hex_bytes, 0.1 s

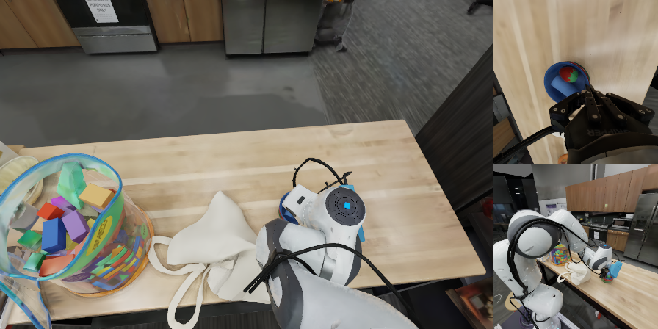R 159 752 259, -2 97 23, 7 23 -97, 5. Camera 826, 0 85 53, 100 0 0

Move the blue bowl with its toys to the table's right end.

8007F37C9800800800FEF
